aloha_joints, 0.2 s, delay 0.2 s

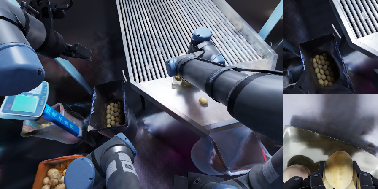R joints -67 -112 -104 -54 90 180, 588 -145 74, 0 0 -100, -38 93 0, 39. L joints -45 -53 -111 -85 70 41, 370 306 418, 46 -2 -89, -1 -100 2, 87. Camera 67 -1 755, 47 14 -87, 16 -98 -7
[-0.786, -0.933, -1.945, -1.490, 1.227, 0.709, 1.00, -1.168, -1.963, -1.806, -0.944, 1.564, 3.140, 0.45]

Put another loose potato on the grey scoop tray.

[-0.786, -0.933, -1.945, -1.490, 1.227, 0.709, 1.00, -1.167, -1.973, -1.813, -0.930, 1.564, 3.139, 0.00]
